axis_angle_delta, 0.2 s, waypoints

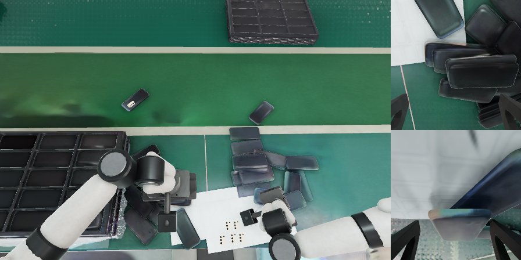R 260 -163 32, 13 -47 -87, 97 24 1, 69. L 302 180 139, -3 0 -100, 1 100 0, 90. Camera 187 128 754, 45 -3 -89, -4 -100 2

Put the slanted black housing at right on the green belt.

right position: 0.2 0.2 -0.4; rotation: 0.76 -0.63 0.18 0.9; gripper: 6.9
left gripper: 8.9
